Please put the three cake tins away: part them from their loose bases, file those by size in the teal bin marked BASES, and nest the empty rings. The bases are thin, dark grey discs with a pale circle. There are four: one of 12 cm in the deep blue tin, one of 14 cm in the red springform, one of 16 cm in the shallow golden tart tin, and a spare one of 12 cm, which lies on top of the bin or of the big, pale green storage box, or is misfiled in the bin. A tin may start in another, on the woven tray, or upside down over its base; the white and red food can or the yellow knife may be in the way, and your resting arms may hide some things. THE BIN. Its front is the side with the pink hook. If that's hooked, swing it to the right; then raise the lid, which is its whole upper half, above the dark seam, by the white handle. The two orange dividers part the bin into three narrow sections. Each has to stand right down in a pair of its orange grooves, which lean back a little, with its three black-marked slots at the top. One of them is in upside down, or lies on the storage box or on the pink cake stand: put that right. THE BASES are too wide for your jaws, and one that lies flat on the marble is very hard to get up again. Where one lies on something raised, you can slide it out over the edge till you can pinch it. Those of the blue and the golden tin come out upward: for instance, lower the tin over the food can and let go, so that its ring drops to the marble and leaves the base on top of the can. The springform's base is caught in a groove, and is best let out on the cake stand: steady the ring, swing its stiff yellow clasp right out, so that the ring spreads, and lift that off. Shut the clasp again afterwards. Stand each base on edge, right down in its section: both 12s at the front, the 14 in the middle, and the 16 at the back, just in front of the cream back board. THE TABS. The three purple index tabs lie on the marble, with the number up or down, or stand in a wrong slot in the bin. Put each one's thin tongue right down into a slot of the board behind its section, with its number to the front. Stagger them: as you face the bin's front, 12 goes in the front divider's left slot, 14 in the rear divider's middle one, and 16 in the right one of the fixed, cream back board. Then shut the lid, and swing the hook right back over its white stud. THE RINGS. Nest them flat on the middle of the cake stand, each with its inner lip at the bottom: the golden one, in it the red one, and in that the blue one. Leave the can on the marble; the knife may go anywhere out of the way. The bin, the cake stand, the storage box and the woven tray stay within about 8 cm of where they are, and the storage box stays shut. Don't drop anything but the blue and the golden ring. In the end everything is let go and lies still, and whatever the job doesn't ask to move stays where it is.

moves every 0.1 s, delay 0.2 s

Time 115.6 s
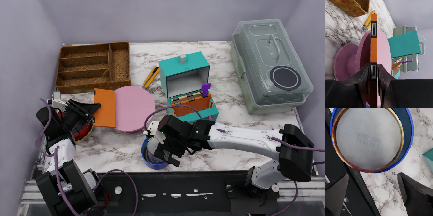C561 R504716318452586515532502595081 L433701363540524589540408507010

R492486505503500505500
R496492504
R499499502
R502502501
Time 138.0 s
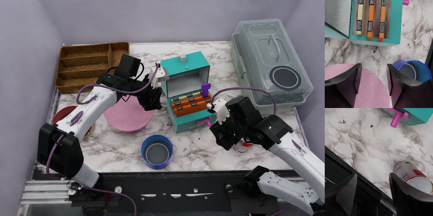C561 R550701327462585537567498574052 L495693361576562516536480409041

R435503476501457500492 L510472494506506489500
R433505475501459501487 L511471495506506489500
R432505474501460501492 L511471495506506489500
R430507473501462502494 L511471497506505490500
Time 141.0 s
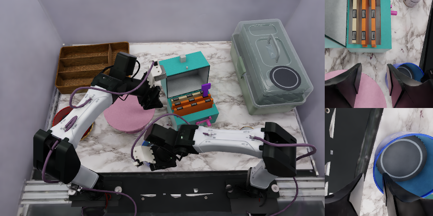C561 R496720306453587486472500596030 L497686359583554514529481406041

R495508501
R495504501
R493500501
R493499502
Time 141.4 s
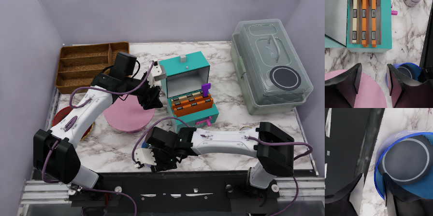C561 R496724306454587486472501596030 L497686359583554514529481406041

R494499501
R495499501
R496499501
R497500500
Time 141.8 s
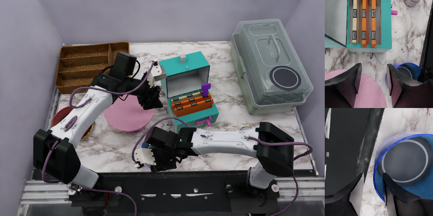C561 R496724306453587486472500596030 L497686359583554514529481406041

R498500500
hold
hold
hold
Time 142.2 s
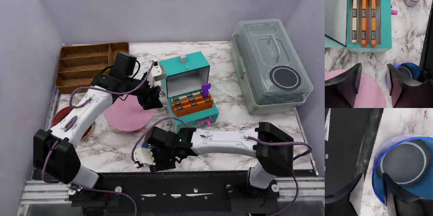C561 R495724306452586486472499596030 L497686359583554514529481406041

hold
R500500500500501499470
R500500500500501499470
R500500500500501499481
hold
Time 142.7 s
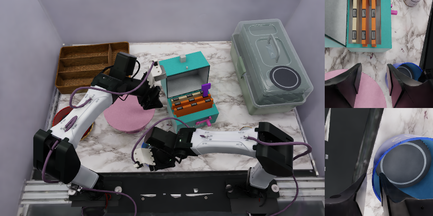C561 R494724306451586486472499596011 L497686359583554514529481406041

hold
hold
hold
hold
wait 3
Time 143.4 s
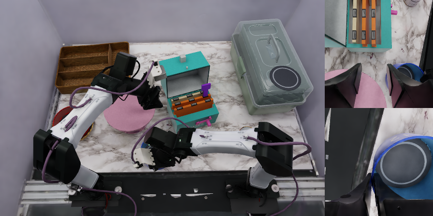C561 R494724306452586486472499596004 L497686359583554514529481406041

hold
R502486501
R502473501499500499497
R504461500
R503453501500500500497
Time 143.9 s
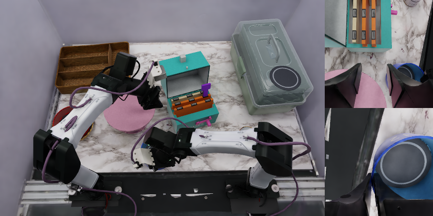C561 R495723306453587486472500596004 L497686359583554514529481406041

R516448500500502500497
R529443500500505499497
R545436500501512498497
R554431502502519498497
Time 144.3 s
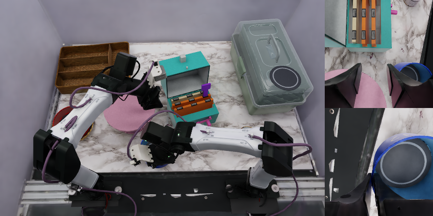C561 R496714305456589485472503596004 L497686359583554514529481406041

R561431505502526497497
R566435507502531496497
R567442514502537496497
R567448520503542496497
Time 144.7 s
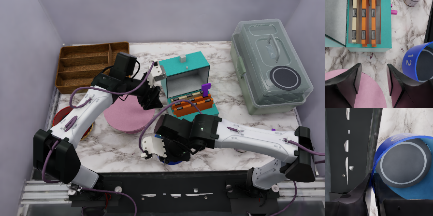C561 R509695304456590492486502599004 L497686359583554514529481406041

R564456528503546497497
R560461533504548498497
R556468538504550500497
R553473541504551501497
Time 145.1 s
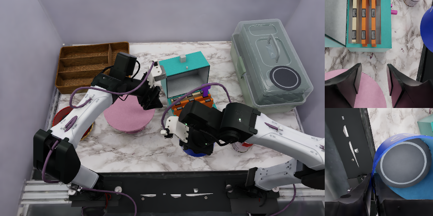C561 R525680308459591508522501597004 L497686359583554514529481406041

R551479542505551502497
R551482542506551502497
R551488540507550503497
R551492539508549503497
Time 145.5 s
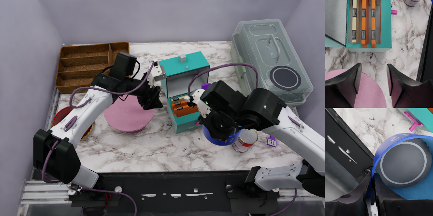C561 R539673320469591528565500576004 L497686359583554514529481406041

R551501534509546504497
R551512529510543503497
R546525523509538502497
R539530522510533502497
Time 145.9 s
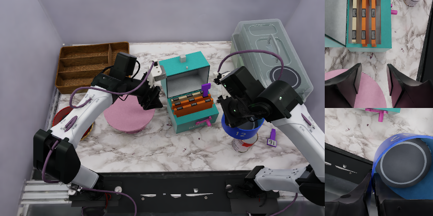C561 R553673330484589542593499538004 L497686359583554514529481406041

R525530519510523502497
R515528517509515502497
R508523513508508501497
R506521510507506500497
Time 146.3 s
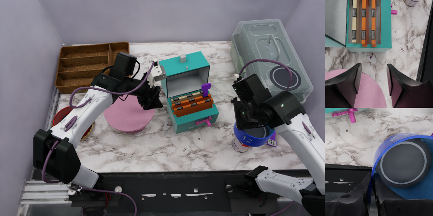C561 R564684332498589545600498510004 L497686359583554514529481406041

R506512510507505500497
R506504510507504500497
R505498511507504500497
R506497510507503500497
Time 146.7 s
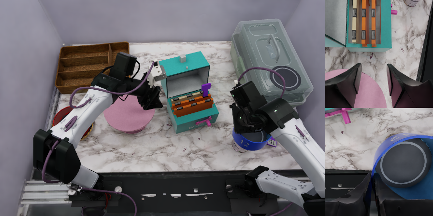C561 R564691332499590545600498507004 L497686359583554514529481406041

R506497509506503499497
R507497508506503499497
R506498507505503499497
R505499504504502499497
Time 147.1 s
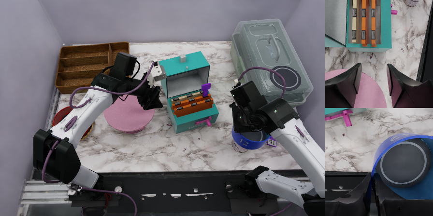C561 R564691333499588547600498506004 L497686359583554514529481406041

R503500502
hold
hold
hold
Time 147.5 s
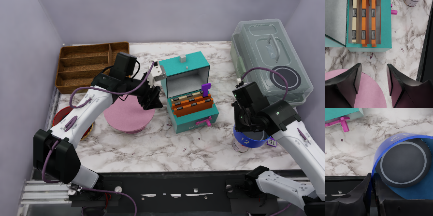C561 R566690334500586550600498503004 L497686359583554514529481406041

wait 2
R500504501
R501508502500500499497
R501511502
R501511503
R500511503
